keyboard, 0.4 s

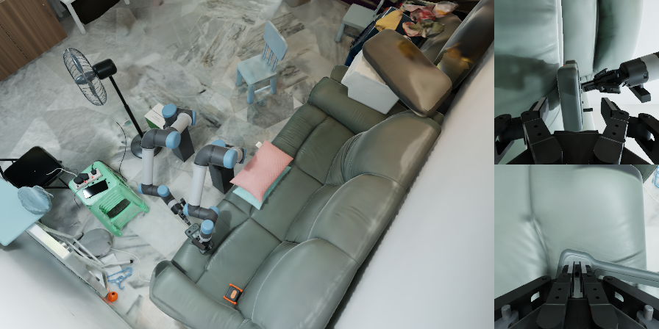R -303 2238 512, -20 95 -23, -80 -2 59, 6. L -423 2282 699, 67 0 -75, 0 -100 0, 63. Camera 2771, 0 89 45, 100 0 0

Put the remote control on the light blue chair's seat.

R> x6
